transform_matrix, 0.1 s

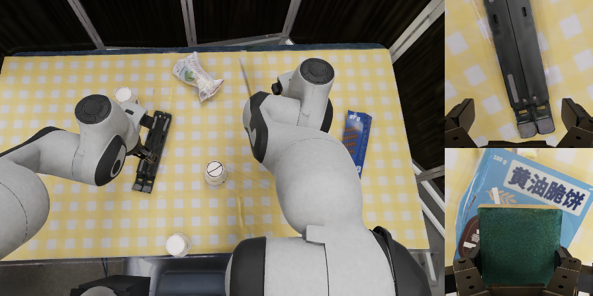R 560 -269 111, 2 -3 -100, 37 -93 3, 59. L 445 169 114, 0 -1 -100, -37 -93 1, 80. Camera 209 -91 1012, 29 2 -96, 6 -100 0
right matrix: 0.930 0.367 0.015 0.560 0.368 -0.930 -0.028 -0.269 0.004 0.032 -0.999 0.111; gripper: 0.059
left matrix: 0.930 -0.368 0.005 0.445 -0.368 -0.930 -0.011 0.169 0.008 0.008 -1.000 0.114; gripper: 0.080

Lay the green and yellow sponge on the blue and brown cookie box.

right matrix: 0.921 0.391 -0.004 0.573 0.391 -0.921 -0.003 -0.265 -0.004 0.001 -1.000 0.078; gripper: 0.018
left matrix: 0.986 -0.168 -0.003 0.481 -0.168 -0.986 -0.001 0.154 -0.002 0.002 -1.000 0.070
